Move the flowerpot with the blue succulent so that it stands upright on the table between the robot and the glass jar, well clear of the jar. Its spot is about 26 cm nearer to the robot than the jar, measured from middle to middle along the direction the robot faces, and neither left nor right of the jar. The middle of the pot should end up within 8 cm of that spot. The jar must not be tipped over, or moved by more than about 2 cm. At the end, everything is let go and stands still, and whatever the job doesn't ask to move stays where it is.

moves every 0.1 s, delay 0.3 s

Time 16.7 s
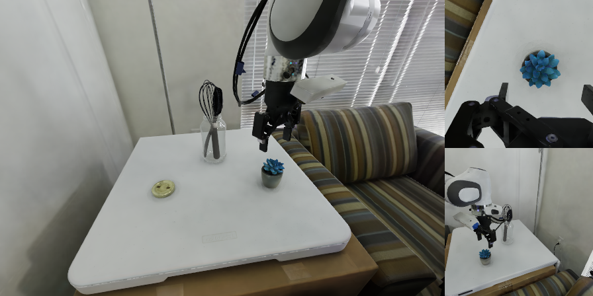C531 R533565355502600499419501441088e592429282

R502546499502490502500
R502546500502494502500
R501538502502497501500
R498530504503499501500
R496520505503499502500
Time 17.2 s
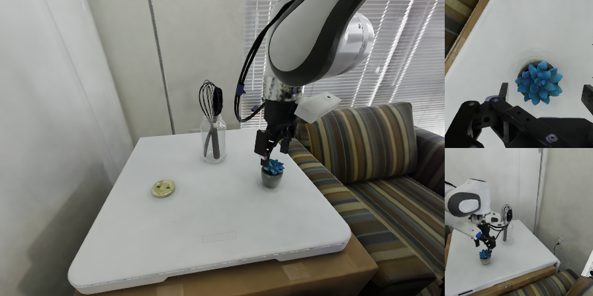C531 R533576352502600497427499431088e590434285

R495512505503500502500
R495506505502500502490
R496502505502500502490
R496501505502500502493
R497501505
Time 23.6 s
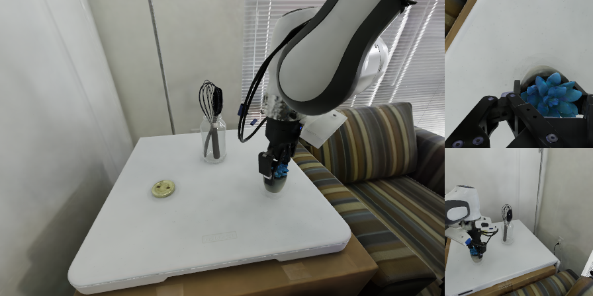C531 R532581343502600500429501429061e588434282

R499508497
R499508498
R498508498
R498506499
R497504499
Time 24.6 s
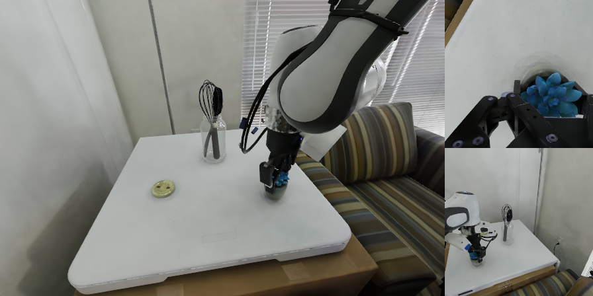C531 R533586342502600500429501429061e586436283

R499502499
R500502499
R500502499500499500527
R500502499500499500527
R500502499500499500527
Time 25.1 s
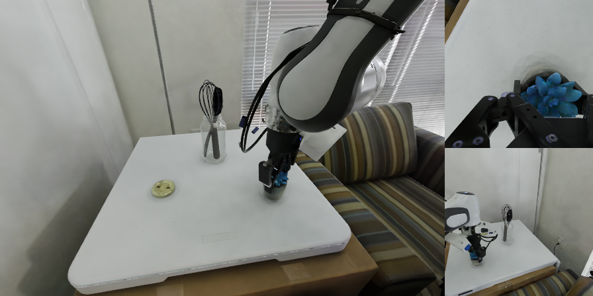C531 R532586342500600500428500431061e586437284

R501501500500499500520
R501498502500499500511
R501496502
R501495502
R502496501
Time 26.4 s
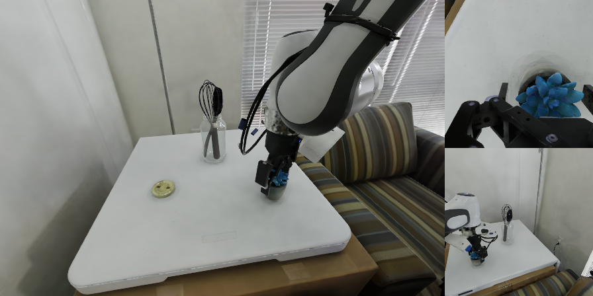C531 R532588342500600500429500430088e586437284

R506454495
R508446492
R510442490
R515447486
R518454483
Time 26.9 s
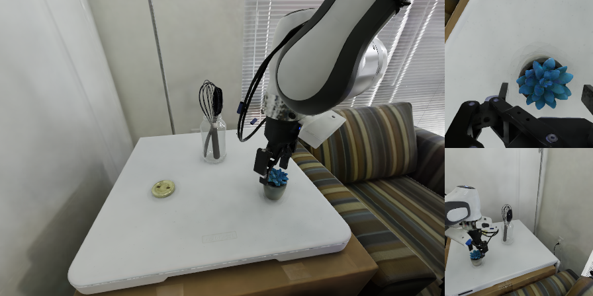C531 R530579343499600500428499430088e589433282

R518471485500500497500
R515486488500501497500
R512496492501501497500
R509502495501501497500
R507503496501501497500
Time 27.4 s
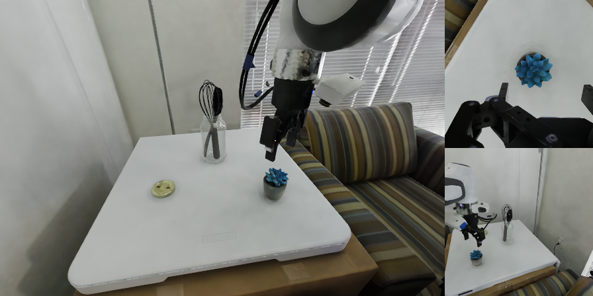C531 R532561341498600499429497429088e597422276

R506502497502501497500
R504501498501501497500
R502500499
hold
hold
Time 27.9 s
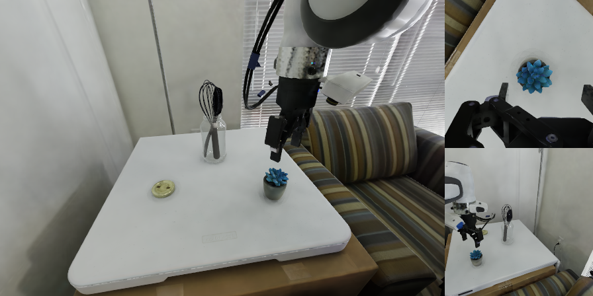C531 R534561339500600499429499430088e598420275

hold
hold
hold
hold
hold
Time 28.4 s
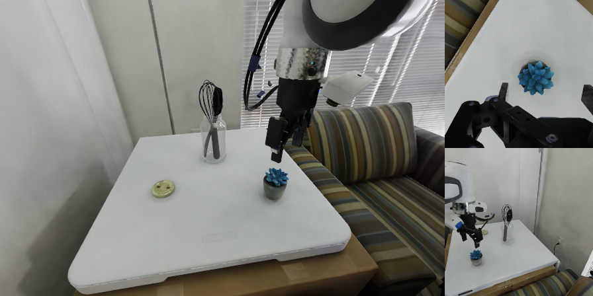C531 R535561339501600499429500430088e598420274

hold
hold
hold
hold
hold
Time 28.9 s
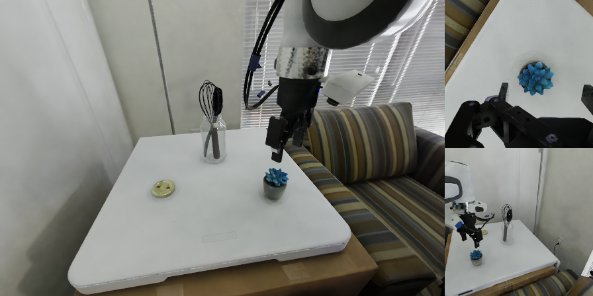C531 R535561339501600499429500430088e598420274

hold
hold
hold
hold
hold
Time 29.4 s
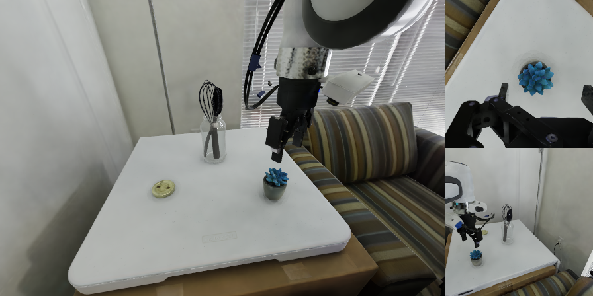C531 R535561339501600499429500430088e598420274

hold
hold
hold
hold
hold
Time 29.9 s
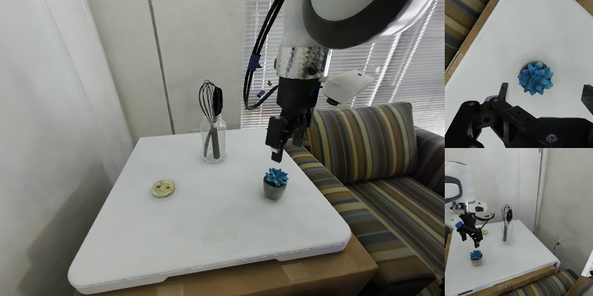C531 R535561339501600499429500430088e598420274

done
